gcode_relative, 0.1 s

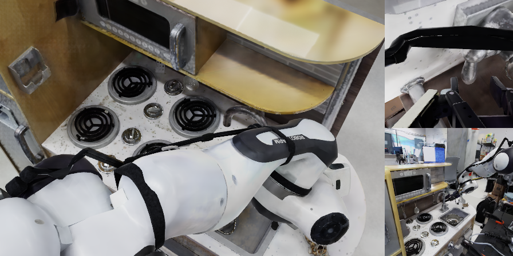R 796 -211 69, 66 48 -57, -15 83 53, 42. Camera 212 -341 990, 45 31 -84, 56 -83 0

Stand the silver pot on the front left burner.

G91 G1 X-1.2 Y-1.1 Z1.7 A0.0 B0.0 C0.0 S42.5
